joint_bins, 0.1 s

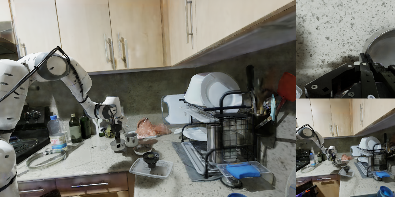R joints 12 20 7 -120 -1 144 44, 564 200 62, 4 5 -100, 43 90 6, 3. Camera 83 -651 481, 68 73 -11, 72 -69 -7

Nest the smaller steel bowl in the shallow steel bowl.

125 128 126 129 129 126 123 1
